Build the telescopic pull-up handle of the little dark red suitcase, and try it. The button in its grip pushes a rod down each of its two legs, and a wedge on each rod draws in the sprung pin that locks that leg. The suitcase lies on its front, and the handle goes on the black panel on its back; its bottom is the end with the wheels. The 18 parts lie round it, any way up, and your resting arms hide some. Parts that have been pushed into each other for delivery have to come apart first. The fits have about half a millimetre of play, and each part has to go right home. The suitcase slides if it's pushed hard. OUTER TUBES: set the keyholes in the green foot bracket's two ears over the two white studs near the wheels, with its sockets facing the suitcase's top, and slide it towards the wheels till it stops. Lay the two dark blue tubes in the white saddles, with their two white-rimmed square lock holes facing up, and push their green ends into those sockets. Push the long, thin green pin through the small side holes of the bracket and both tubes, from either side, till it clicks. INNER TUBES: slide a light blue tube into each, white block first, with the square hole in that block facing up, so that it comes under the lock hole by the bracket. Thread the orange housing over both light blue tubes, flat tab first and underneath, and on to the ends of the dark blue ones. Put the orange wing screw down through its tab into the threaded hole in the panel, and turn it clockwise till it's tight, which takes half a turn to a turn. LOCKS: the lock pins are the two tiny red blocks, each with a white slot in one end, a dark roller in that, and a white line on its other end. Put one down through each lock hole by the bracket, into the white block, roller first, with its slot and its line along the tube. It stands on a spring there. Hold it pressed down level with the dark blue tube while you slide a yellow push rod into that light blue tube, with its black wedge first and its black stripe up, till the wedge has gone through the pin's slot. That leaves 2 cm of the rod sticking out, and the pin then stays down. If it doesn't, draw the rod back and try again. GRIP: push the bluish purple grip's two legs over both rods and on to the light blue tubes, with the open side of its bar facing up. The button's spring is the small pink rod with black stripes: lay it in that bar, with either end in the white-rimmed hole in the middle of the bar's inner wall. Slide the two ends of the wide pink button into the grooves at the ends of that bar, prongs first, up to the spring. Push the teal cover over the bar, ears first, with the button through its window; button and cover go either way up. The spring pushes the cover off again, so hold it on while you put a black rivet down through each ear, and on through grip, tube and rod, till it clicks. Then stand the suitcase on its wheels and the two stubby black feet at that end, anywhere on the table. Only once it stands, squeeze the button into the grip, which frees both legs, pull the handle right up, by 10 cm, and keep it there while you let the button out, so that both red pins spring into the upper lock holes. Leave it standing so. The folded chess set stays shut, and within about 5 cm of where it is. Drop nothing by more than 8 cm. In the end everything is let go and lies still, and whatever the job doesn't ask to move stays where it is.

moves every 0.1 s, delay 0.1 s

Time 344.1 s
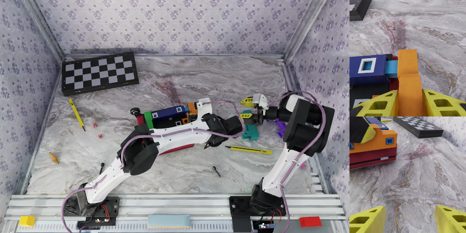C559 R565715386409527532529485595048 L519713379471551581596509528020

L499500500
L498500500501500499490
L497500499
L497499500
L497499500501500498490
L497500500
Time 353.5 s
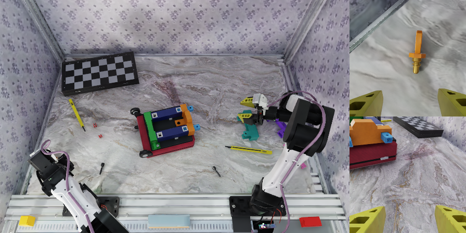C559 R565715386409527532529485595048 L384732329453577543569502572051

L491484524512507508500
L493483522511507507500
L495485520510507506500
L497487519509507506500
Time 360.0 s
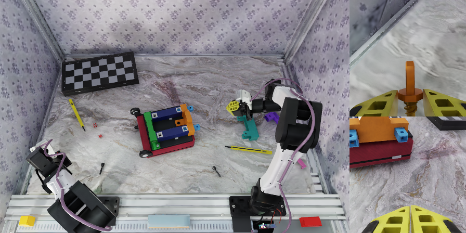C559 R549717387412546511506487599000 L378734339453568556577500564021

R452509481489485459500 L500490498
R458510480492487458500 L500493498
R468510482497491461500 L498493499
R476509485500494464500 L497491501
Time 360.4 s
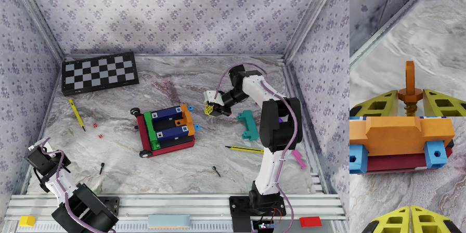C559 R526718381438577488477496597000 L379733339455571555577499564021

R486510489501498471500 L496490502
R492510493502500476500 L495489502502500503490
R494510496501503483500 L495490502502500503490
R494510498501504489500 L497494501
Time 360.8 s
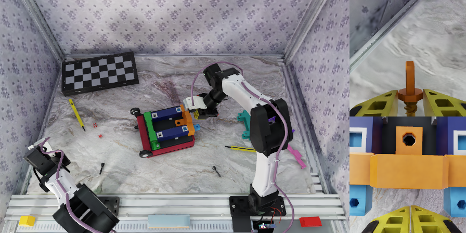C559 R520720377456589488470498595000 L379732339454570555577499564021

R492510499500504493500 L498497501
R490509500500503495500
R492508502501503496500
R495506504501503497500
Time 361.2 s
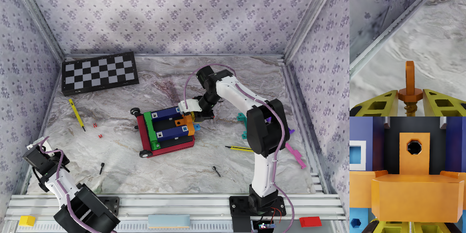C559 R517722375461591487471502596000 L378731339454569556577500564021

R498504506502503498500
R499504506502502498500
R499503506502502498500
R499503506502502498500
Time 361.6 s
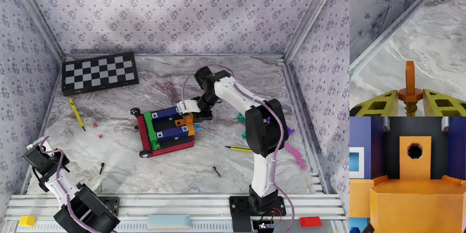C559 R517722375462592487472502596000 L378731339454569556577500564021

R499503505
R498501504
R498500502
hold
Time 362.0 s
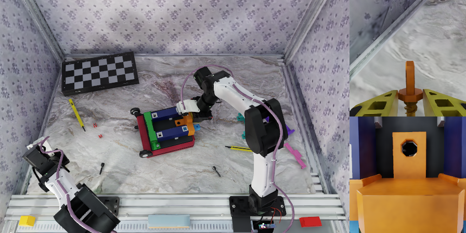C559 R517723376463592489474501596000 L378731339454569556577500564021

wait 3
R498499500
R496498498501499501500
R494498497
R493498496
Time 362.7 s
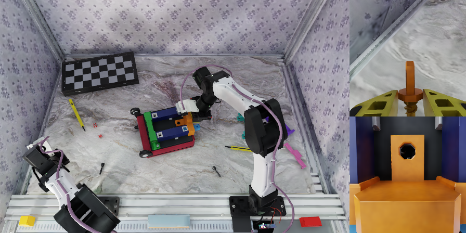C559 R516723376463592489473500596000 L378731339454569556577500564021

R495498497
R496498497
R496498497
R496498497
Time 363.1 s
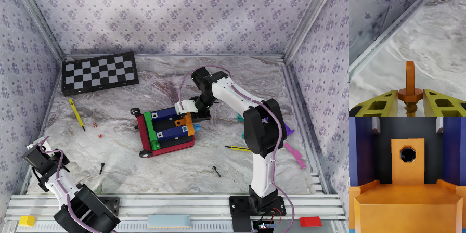C559 R515723376464593490474500596000 L378731339454569556577500564021

R496498497
R496498497
R497498497
R497498497
R497498496
R497498496
R498498496
R498498496
R498498496
R505494500 L510491511501509499490
R513489505500500500500 L520483522501517498490
R520475507501504500500 L538472537503530496490
R527462508501508500500 L553468545504540495490
R542450510502520499500 L567470544503546493490
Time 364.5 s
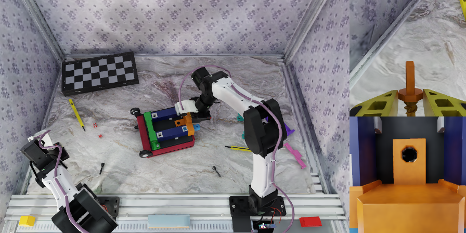C559 R516722376464593489474501597000 L382723347463566565587499550021

R557443512504531498500 L574471541503549493490
R550430512513527503523 L580471537504550493490
R536423511522518506523 L582469533505551493490
R515421508527507508516 L584467529507551494490
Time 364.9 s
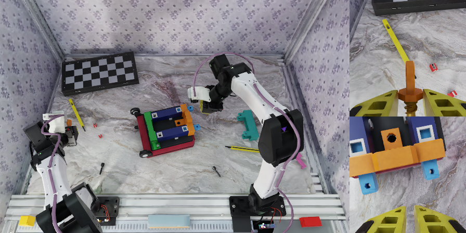C559 R527699379456589510498488599022 L404710364505561579600495498021

R500421509530500509500 L584464526509550494490
R489422512528497511500 L585465521511550495490
R480417515528496513500 L586465517512549494490
R473421515522497514500 L586465514513549495490
